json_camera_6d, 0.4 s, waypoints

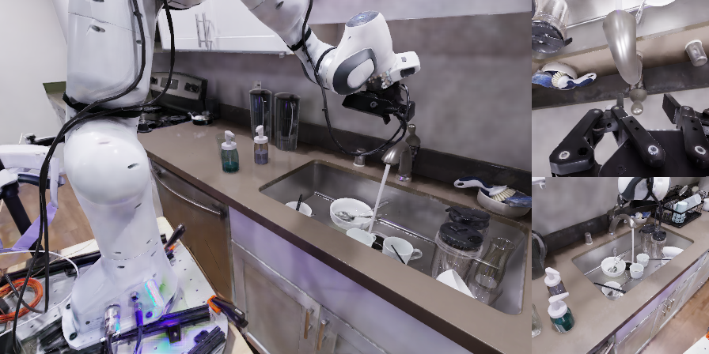R 398 -166 784, 54 54 64, -51 -40 76, 55. Camera 468, -1 -89 -46
{"arm": {"position": [0.398, -0.166, 0.784], "rotation": [-0.670, 0.740, -0.056, -0.508, -0.401, 0.762], "gripper": 0.055}}

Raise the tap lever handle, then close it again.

{"arm": {"position": [0.473, -0.172, 0.836], "rotation": [-0.584, 0.810, -0.051, -0.575, -0.368, 0.730], "gripper": 0.055}}
